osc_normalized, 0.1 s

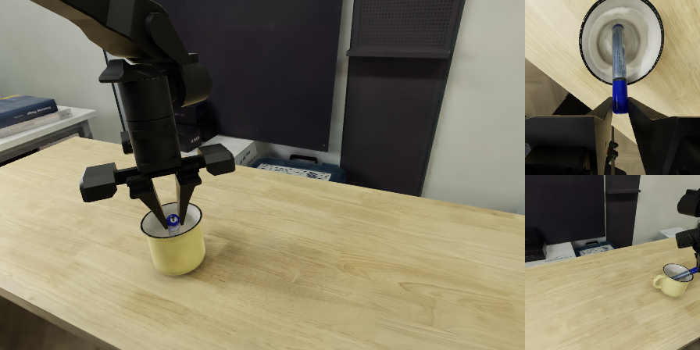R 407 -51 122, -10 -7 -99, 67 -74 -1, 14. Camera 108 -311 387, 82 33 -48, 35 -94 -5

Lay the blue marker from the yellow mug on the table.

[-0.040, -0.047, 0.094, 0.024, -0.070, -0.072, 1.00]
